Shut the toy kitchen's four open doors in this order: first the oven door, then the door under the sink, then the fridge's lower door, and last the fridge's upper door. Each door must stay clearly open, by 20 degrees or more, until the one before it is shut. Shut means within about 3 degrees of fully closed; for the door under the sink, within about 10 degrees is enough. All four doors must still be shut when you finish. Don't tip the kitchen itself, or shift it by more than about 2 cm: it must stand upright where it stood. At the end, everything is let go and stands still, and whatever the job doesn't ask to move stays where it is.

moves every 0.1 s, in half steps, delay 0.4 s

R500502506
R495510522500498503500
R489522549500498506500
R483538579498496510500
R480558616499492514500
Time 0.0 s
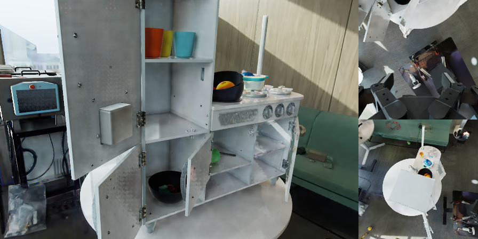C517 R544475365501600500598499520085

R481578649500490518500
R490598681501488523500
R503616706503486526500
R524634728506486529500
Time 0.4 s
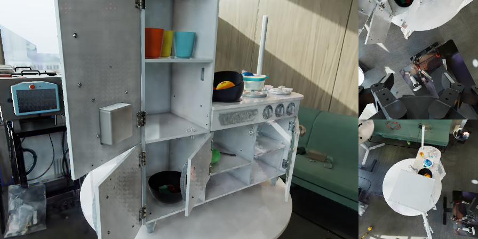C517 R542478372498600500598502521085

R527610678505488522500
R546624686508488525500
R568638693513486525500
R597660711519484529500
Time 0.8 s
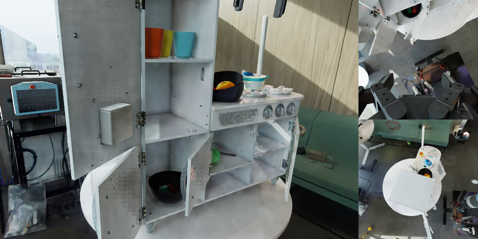C517 R541489395489599500596511526085

R585632666516486523500
R609646667521486522500
R634656662526486522500
R611628623521488516500
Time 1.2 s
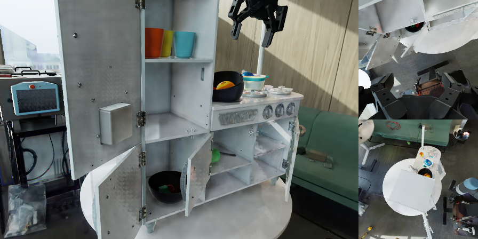C517 R547504419478597504593520532085

R635642624527488517500
R656652614531486516500
R682668611538486515500
R649636581532488513500
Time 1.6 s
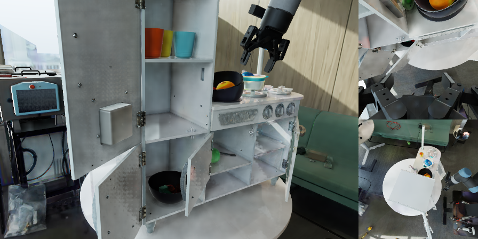C517 R560521440468594512588525540085

R660640567535488510500
R663638548538490508500
R674644536541490505500
R677644521544490502500
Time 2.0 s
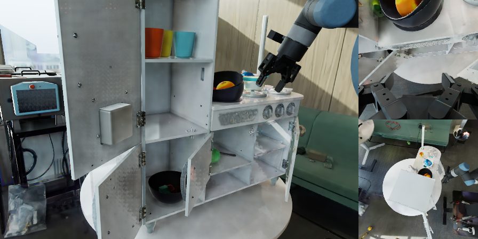C517 R579538454462590522584524548085

R671636505544490500500
R655622492541492497500
R634606482537494495500
R611588477533496493500
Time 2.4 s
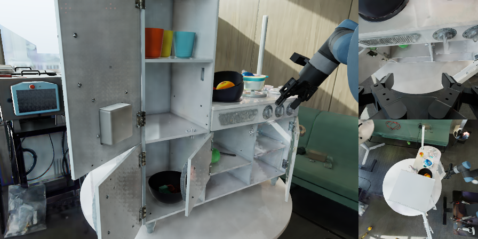C517 R598554461458584534581518555085

R584568476526496494500
R559550480519498495500
R536532483512498498500
R518520487507500499500
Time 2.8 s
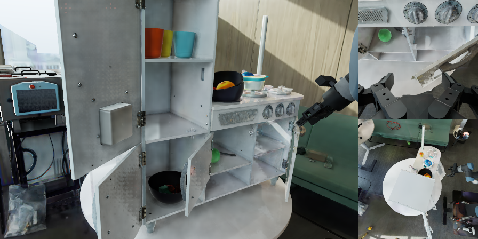C517 R617568461458578547580507560085

R508512491
R502508493
R498506494
R496504495
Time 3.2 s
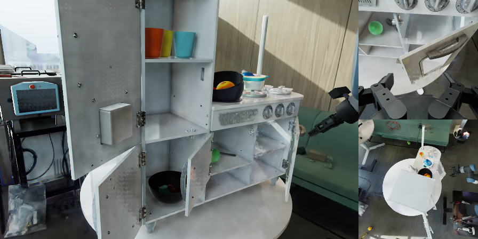C517 R624573459460575553579500561085

R496504495
R497502497
hold
hold
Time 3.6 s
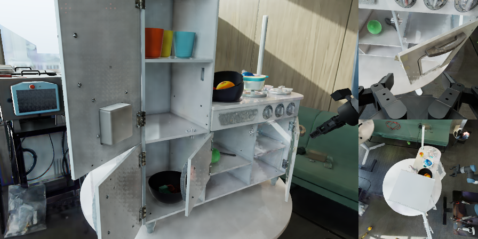C517 R625574459460574554579499561085

hold
hold
R500510506501502502460
R499520511503504503460
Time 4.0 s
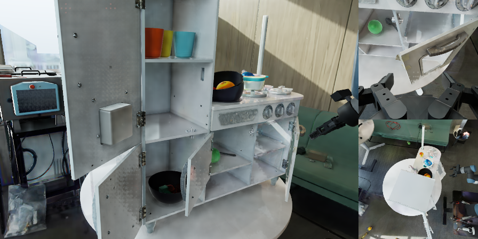C517 R624574458459574554579500561085

R496530517504508505460
R497536521507510505460
R494538524507510505460
R491538523507510505460
R485536526507510505460
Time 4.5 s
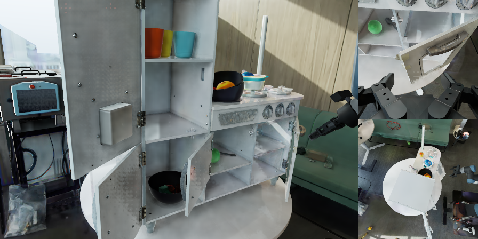C517 R624576459459573554580500560068

R479536525505508503460
R472530523505506503471
R467524523504506502487
R461516522504504502495
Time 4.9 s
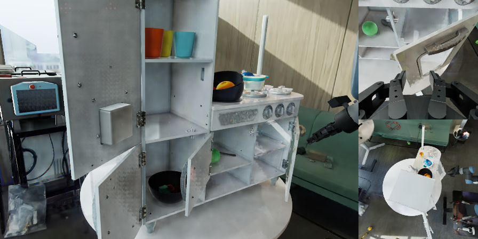C517 R624580461460571558583500556029

R458510522504504502500
R456506522504504502500
R454504520504504502500
R454504520504504502500
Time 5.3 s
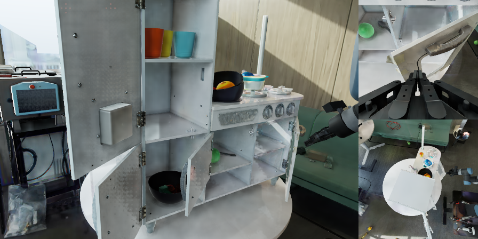C517 R620584464461570560584501554001

R456502522506506500499
R457502523507506502499
R455500524507506502499
R457500526507506502499
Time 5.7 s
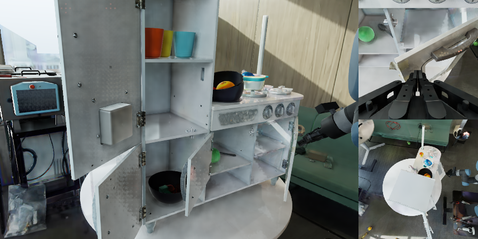C517 R615585466461568562585501553001

R457500526505506503499
R457500526505506503499
R458500528505508503499
R459500529505508503499
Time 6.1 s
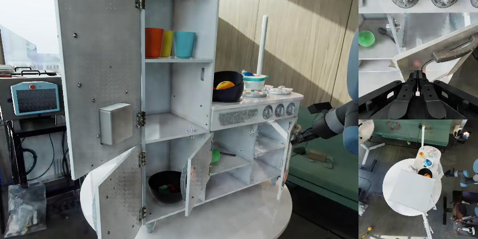C517 R610585468462566564586500551001

R458500530507508502499
R459500532507506502499
R459500532507506502499
R460500533507506502499
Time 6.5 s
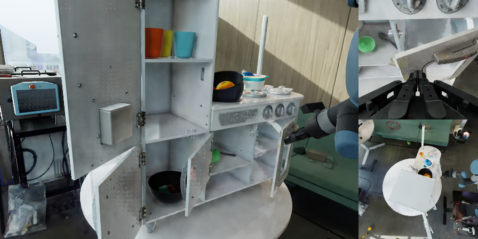C517 R605585471463564567588501548001

R461500535507506502499
R463500536507506502499
R463500536505506503499
R464500538505506503499
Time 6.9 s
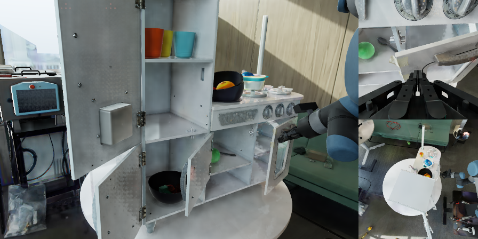C517 R600585475464562569589500546001

R469500534504506502499
R470500533504506502499
R473500530506506500499
R478500526504504502499
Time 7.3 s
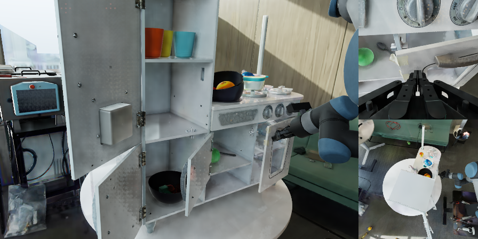C517 R595585479465560572590500544001

R482498523
R486498517
R490498513503502500499
R497494503
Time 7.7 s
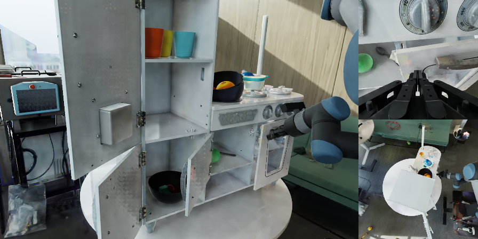C517 R592585482466559574591500542001

R504488492
R506482482495512497499
R507476474486522493499
R507472468479532491499
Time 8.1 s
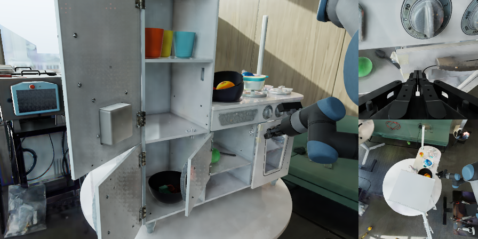C517 R591585484466558574591500541001

R506468466474538491499
R504466465469542492499
R503466463468544493499
R503470469474538493499
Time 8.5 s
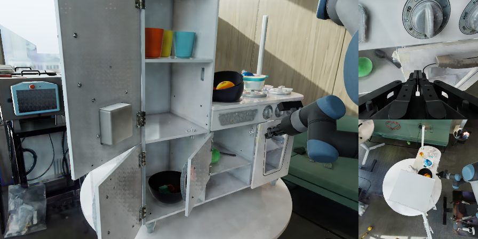C517 R591583482471561574593500536001

R502476477481528495499
R501484486489518496499
R499488493495510497499
R500492497
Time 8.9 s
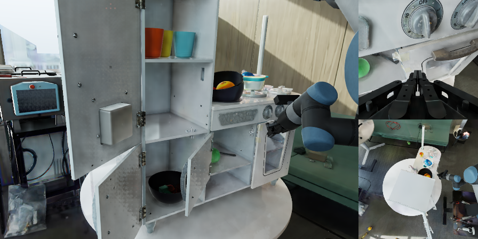C517 R592580477486571569598501519001

R500494500
R498494501
R498496501
R498496501
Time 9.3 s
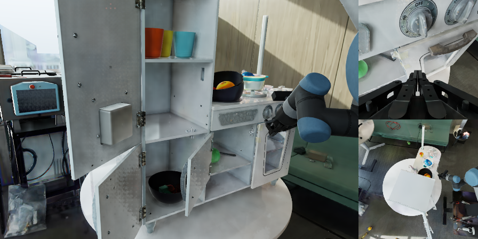C517 R592579475492574566599500512001

hold
hold
hold
hold
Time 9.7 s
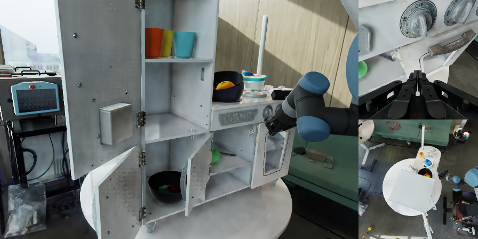C517 R592578475493574566599500512001

hold
R486500496500496500499
R445494481499486493499
R383484457500472484499
R318474426499456474499
R261462387502442465499
R300468402501450470499
R279460370504442465499
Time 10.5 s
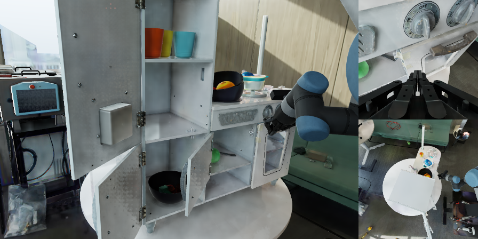C517 R588578474492575566599498515001

R270456341506436461499
R317464366504448468499
R310458339507442465499
R317456322509438464499
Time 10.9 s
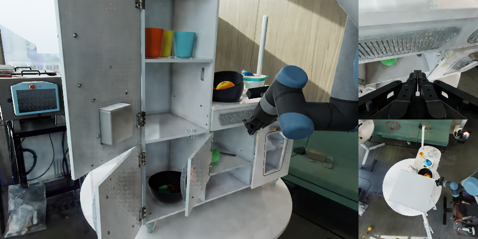C517 R563574463487576564593486535001

R359466357508452472499
R368464349510450471499
R390468360509456474499
R412472383509464479499
